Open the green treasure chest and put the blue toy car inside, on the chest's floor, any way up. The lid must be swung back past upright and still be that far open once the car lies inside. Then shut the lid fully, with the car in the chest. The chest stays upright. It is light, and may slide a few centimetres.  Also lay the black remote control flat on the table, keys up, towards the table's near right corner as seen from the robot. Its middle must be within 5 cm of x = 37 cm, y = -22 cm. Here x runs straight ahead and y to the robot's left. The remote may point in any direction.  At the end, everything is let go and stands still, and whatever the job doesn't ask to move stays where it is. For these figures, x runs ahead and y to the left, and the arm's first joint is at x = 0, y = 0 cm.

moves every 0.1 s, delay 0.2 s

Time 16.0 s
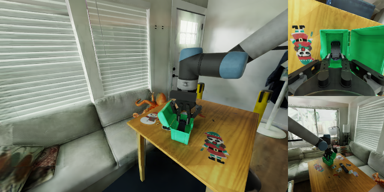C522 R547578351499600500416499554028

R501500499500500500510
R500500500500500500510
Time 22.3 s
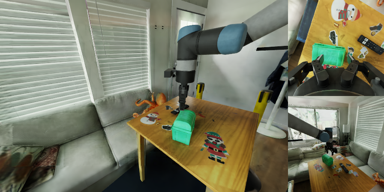C522 R548560361500600500531500595070

R535518586500443500500
R535526587500443500500
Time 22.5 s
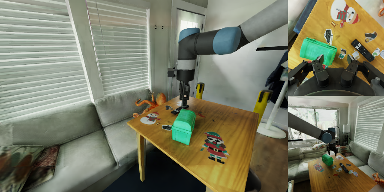C522 R552561370500600500509500600070

R535532587500443500500
R530542577500449500500
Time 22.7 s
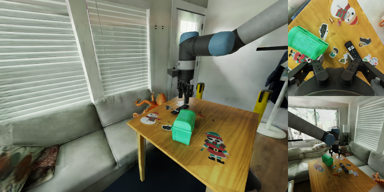C522 R556563380500600500485500599070

R525550566500455500500
R516553546500468500500
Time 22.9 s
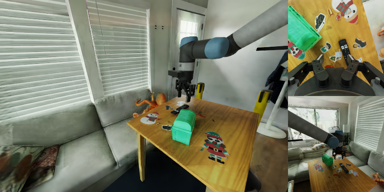C522 R560567390500600500463500593070

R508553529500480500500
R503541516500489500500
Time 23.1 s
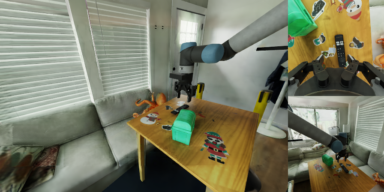C522 R563573398500600500447500585070

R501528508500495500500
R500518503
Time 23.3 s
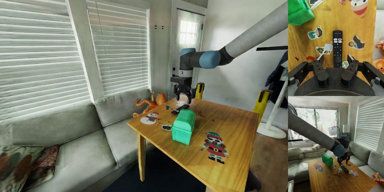C522 R564578401500600500441500580070

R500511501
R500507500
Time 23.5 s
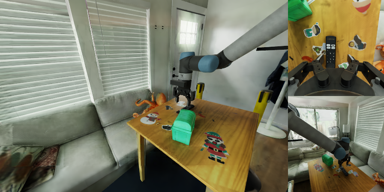C522 R564581402500600501439499579070

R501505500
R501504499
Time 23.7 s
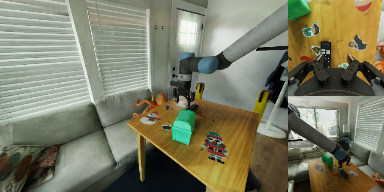C522 R564582402499600501439499579070

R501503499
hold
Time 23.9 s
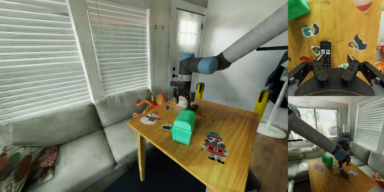C522 R564582402500600500439499579070

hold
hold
